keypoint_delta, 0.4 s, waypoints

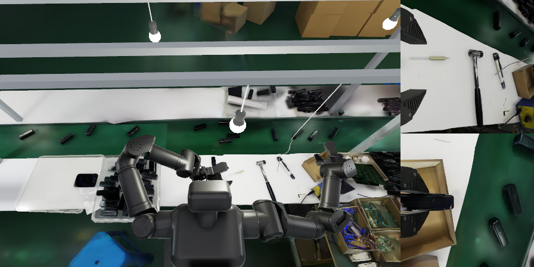R 754 1239 558, 9 90 43, 95 -20 22, 28. L 166 1192 453, 64 72 28, 23 17 -96, 71. Camera 1341, 0 85 52, 100 0 0

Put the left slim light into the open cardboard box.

R552510505547494509522492494 L500500500501500496499499504
